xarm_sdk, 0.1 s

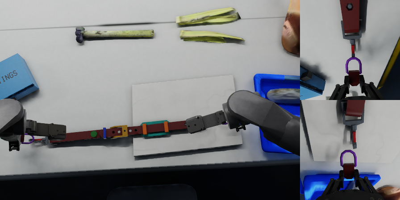R 435 -268 84, 16 -25 -95, 97 22 11, 21. L 411 399 72, 1 35 -94, -100 0 -1, 21. Camera 279 3 850, 28 -2 -96, -6 -100 0
right.set_servo_cartesian([434.9, -267.8, 84.2, 173.7, 16.4, 100.7])
right.set_gripper_position(251)
left.set_servo_cartesian([410.5, 398.8, 72.5, -179.6, 20.5, -89.7])
left.set_gripper_position(252)

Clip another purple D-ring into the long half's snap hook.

right.set_servo_cartesian([438.8, -258.5, 87.2, 173.4, 17.5, 101.2])
right.set_gripper_position(110)
left.set_servo_cartesian([410.1, 399.7, 72.0, -179.6, 20.6, -89.5])
left.set_gripper_position(116)
